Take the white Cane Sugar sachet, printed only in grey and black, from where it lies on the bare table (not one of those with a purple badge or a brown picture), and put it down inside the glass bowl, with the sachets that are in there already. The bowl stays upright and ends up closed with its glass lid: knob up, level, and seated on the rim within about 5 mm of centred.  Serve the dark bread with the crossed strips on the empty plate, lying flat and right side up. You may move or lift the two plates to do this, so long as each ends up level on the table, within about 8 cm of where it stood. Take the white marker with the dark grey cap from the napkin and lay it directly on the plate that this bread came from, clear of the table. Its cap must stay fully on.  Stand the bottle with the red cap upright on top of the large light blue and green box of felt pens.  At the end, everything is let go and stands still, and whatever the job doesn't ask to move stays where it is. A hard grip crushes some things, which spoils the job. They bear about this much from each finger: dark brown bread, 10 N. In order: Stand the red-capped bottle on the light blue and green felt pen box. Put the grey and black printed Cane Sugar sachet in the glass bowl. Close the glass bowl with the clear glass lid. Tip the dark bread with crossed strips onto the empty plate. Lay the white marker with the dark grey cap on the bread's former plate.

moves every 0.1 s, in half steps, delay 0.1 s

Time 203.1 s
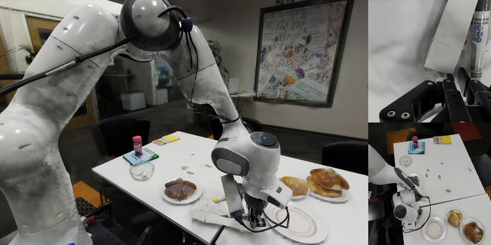C517 R554636376505598518505481598016e477485365

R504542499497502503506
R503542497
R505542498
R503544497
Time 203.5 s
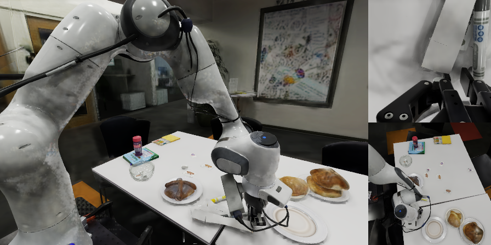C517 R554636377505598519504481598022e477485365

R504544499497502503505
R504544499497502503505
R504546499497502503506
R503546497
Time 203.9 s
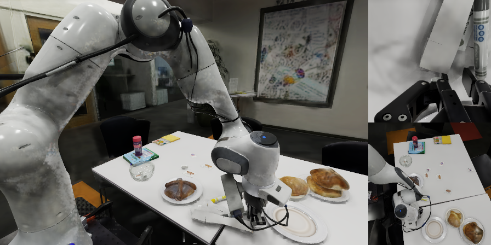C517 R554636377505598519504481598027e477485365

R503546497
R504546495
R504546495
R504546495
R504546495
R504546495
R504546495
R504546495
R504552495
R504556495
R503560497
R503562497
R503564499497504503505
R503564499497502503505
